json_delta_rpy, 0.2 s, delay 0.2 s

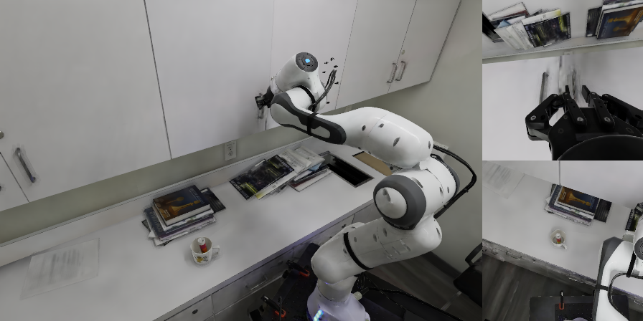R 473 -262 620, 61 -40 -69, 54 84 -1, 34. Camera -58 636 1056, 48 -67 -56, -81 -59 0

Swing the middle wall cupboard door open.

{"arm": {"position": {"x": 3.9, "y": -1.9, "z": -4.3}, "grip": 0.38}}
